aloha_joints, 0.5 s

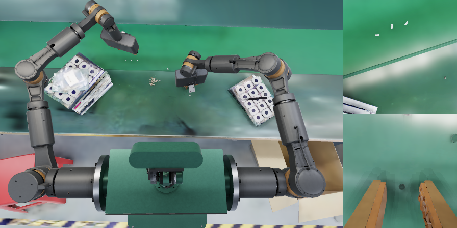R joints 2 97 137 66 113 -53 54, 484 -109 17, 1 0 -100, -17 99 0, 19. L joints -14 80 12 -54 79 -78 156, 601 188 156, 23 -8 -97, -34 -94 -1, 71. Camera -45 -5 1122, 33 -1 -94, 0 -100 1
[-0.246, 1.395, 0.216, -0.950, 1.376, -1.354, 2.729, 0.99, 0.040, 1.697, 2.398, 1.144, 1.972, -0.925, 0.950, 0.26]

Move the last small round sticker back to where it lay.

[-0.244, 1.398, 0.222, -0.947, 1.381, -1.354, 2.731, 1.00, 0.233, 1.655, 2.473, 1.293, 2.043, -1.008, 0.983, 0.83]
